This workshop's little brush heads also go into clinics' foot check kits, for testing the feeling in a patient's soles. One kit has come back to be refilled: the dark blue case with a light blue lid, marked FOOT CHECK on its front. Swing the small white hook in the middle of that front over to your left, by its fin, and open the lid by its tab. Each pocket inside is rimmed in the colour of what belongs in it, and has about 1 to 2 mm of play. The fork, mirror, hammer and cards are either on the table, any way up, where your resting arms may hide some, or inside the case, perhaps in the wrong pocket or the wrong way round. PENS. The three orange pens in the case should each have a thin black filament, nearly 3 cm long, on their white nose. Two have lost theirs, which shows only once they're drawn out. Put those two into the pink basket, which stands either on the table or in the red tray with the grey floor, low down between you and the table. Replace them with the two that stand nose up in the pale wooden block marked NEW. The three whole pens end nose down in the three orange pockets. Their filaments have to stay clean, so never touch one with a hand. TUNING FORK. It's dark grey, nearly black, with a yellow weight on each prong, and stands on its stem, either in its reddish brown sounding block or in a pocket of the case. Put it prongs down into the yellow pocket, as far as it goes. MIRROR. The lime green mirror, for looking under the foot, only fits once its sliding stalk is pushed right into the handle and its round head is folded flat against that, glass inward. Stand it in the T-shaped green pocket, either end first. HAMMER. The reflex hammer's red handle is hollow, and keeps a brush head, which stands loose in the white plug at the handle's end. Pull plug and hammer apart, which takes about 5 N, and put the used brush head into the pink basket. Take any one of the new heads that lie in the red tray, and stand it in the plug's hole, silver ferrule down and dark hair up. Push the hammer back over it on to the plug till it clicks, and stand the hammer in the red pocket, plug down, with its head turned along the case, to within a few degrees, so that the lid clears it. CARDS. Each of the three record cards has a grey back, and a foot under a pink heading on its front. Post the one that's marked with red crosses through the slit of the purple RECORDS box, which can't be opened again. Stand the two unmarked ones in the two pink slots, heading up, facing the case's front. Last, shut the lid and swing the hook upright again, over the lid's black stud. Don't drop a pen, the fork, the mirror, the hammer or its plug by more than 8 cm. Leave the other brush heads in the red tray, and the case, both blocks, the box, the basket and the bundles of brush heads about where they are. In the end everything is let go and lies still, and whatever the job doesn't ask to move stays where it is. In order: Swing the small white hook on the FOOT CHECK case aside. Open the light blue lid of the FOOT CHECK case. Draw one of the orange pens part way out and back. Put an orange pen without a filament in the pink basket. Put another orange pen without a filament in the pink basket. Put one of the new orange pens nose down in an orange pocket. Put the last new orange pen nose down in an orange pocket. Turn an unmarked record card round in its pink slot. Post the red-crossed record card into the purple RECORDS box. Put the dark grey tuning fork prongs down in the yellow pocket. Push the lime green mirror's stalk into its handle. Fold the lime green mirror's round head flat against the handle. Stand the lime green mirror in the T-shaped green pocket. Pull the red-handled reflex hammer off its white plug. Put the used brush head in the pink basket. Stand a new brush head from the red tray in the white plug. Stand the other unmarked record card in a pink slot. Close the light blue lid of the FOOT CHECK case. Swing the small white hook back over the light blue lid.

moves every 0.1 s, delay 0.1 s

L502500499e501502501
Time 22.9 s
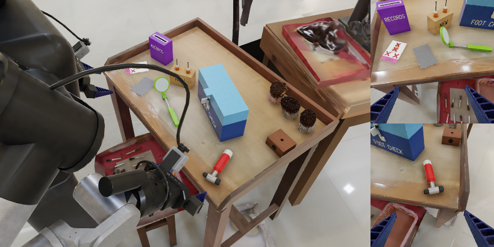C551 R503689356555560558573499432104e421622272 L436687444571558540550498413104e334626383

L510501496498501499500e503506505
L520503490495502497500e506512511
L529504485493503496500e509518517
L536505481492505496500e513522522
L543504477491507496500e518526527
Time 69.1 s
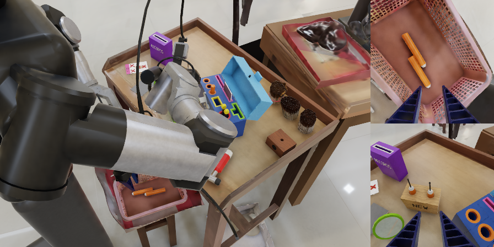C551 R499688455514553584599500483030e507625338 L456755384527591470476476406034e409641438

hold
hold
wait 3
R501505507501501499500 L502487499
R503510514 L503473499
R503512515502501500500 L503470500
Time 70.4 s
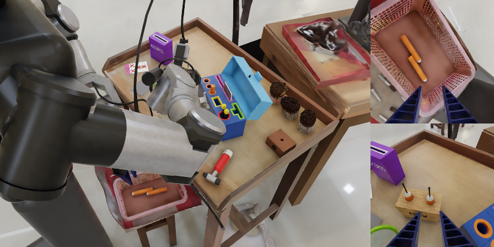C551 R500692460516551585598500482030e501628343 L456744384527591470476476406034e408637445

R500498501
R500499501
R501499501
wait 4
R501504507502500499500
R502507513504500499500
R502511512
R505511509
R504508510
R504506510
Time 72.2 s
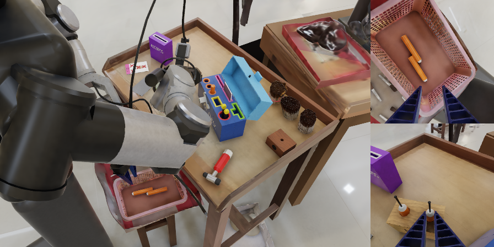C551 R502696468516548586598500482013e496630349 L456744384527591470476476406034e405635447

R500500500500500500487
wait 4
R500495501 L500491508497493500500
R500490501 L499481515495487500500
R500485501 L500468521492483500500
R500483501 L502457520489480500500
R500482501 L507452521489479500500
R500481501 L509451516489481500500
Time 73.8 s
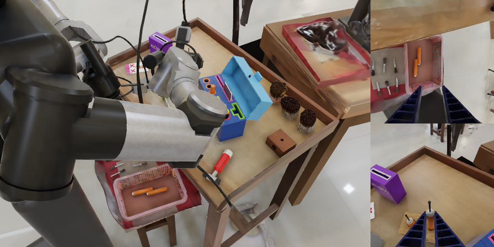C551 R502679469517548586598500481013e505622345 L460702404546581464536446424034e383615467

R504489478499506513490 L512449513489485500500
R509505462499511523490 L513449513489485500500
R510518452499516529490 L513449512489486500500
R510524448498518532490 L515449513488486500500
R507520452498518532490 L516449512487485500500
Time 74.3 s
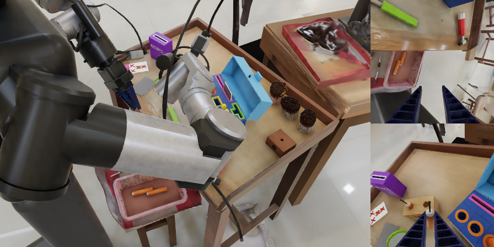C551 R507682450513556581583539460013e510621331 L466676411555574461555433451034e376601472

R507517454498518531490 L517450513488486500500
R504515456499518531490 L518450512488487501500
R504513459499519531490 L519451512493492500500
R503512461499520530490 L519452512e503481502
R502508464499520530490 L524455512e511488502
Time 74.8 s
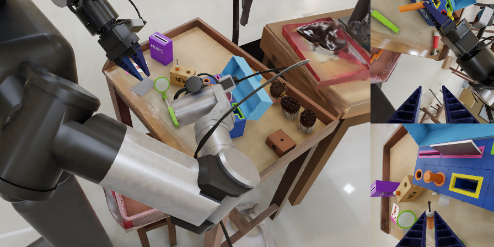C551 R510689428506564576531571437013e512621312 L474652417561569460564428473034e376589473

R501507466499520530490 L531457514
R502504469499520530490 L541474511
R500503471499520530490 L547491509
R501501475500521529490 L541517504
R500500477500521529490 L534535501
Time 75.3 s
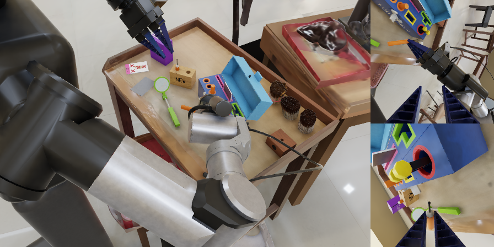C551 R510691413497567575465569437013e511617299 L493643422562568461562427472034e388592474

R500498480499521529490e498491483 L523547497
R500495483499521529490 L518549497
R498494486499520529490 L514548496
R498493488499521530490 L513545496
R499491493500521529490 L511533498
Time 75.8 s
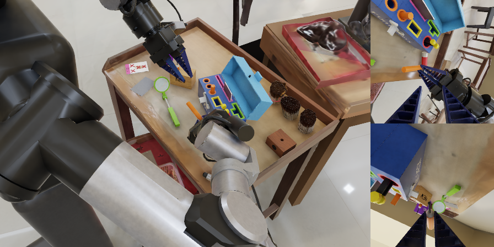C551 R510687405490564576414533460013e510614292 L503666420562568461562427472034e398604470

R499490497500521529490 L509522500e508518492
R498489500500518525490 L506509500e503511495
R498490501500515521490 L502503500
R497494500500510515490
R497498499500506509490
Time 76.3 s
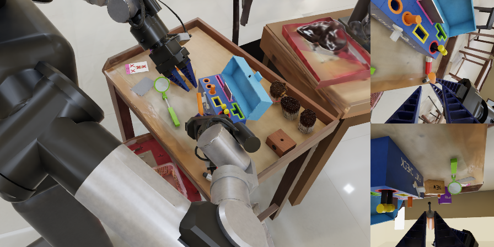C551 R510682406487560579401493489013e509613288 L505672420562568461563427472034e401610468

R498500498500503504490
R498501498
R498502498
R498502499
R498502499
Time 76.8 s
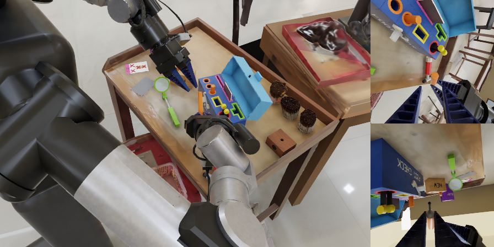C551 R510682405487559580401490492013e509613288 L505672420562568461563427472034e401610467

R498502499
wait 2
L507506495501501500500
L514512491501502499500
L514514491
L512513494
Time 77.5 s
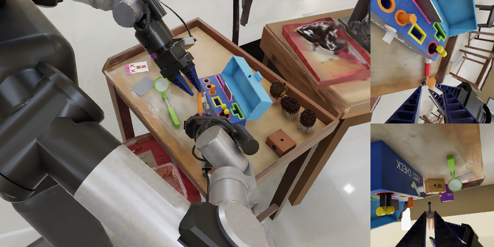C551 R509682405487559580401490491013e509613288 L509675417561568460562427471034e405612466

L507507497501500500466
L502502500501500500466
L500500501500500500480
L500500500500500500487
L500500500500500500487
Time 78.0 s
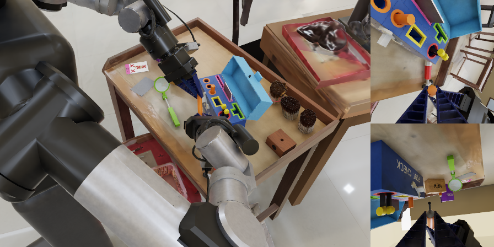C551 R509682405487559580401490492013e509613288 L511677416561568460562427470014e407614464

L500500500500500500487
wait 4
R500499500500500500520
R500499500500500500520
R501500500500500500516
hold
R502499500
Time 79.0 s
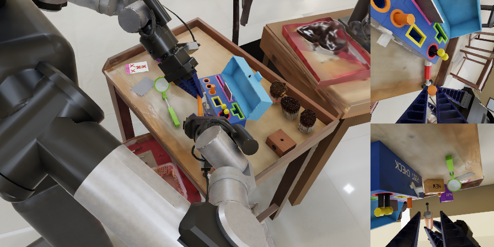C551 R509682405487559580401490491032e508613288 L511677416561568460562427470014e407614464

hold
hold
R501493490
R503485481
R504484479
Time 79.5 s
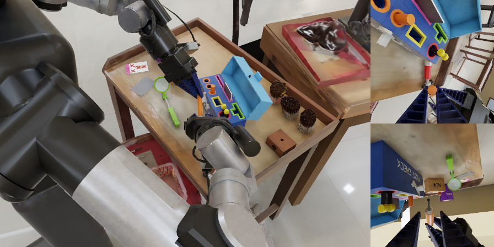C551 R510679401487559579401490491032e508611285 L511677416561568460562427470014e407614464

R502486482
R501493490 L502497506506505496490
R500498497 L504494511512510492490
L507486519518516488490
L508480523523520485490
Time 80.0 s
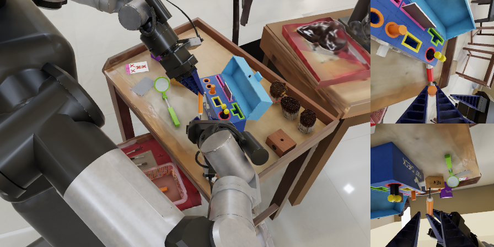C551 R511676397487559580401490491032e506607280 L512675420563568462548428450014e407611465

L510475526525521484490
L509474524526522485490
L510474524526521485490
L510476524526521485490
L509482524526521486490
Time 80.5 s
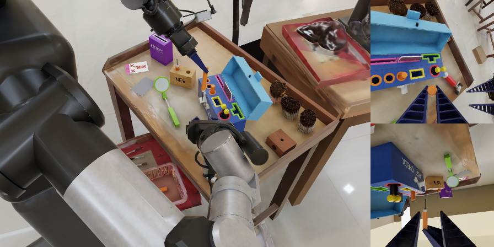C551 R511676397487559580401490491032e506607280 L516663433567567468501457410014e407604468

L509487525526521486490
L508504523524519488490
L508518521522516489490
L504526511513509494490
L501525505505503498490
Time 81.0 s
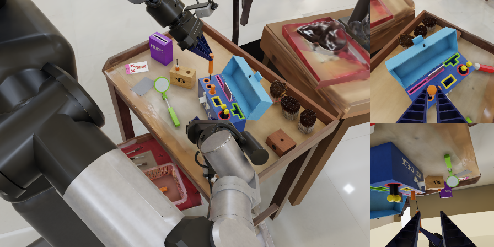C551 R511676397487559580401490491032e506607280 L520666443571565473466498406014e407603468

L500514501
L499505500
hold
hold
hold
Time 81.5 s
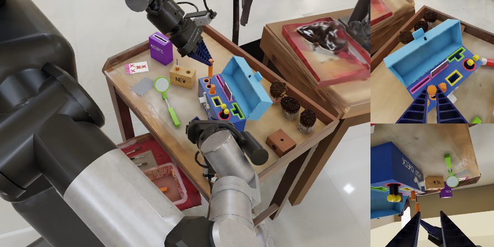C551 R511676397487559580401490491032e506607280 L520669444572565474466500406014e408606467

L499507498501501502490
L498515497501500503490
L499521498
L500523499
L500521501
L500516501
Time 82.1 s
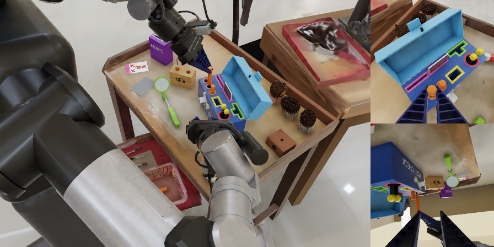C551 R511676397487559580401490491032e506607280 L520678443570567474465500406014e409609465

L501512501
L501510500
L501506500
L500502500
hold
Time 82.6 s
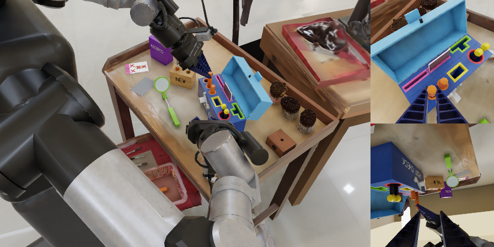C551 R511676397487559580401490491032e506607280 L520682443570567474466500406014e410612464

hold
L499507500
L498514500
L499518500
L500517500
L500513500
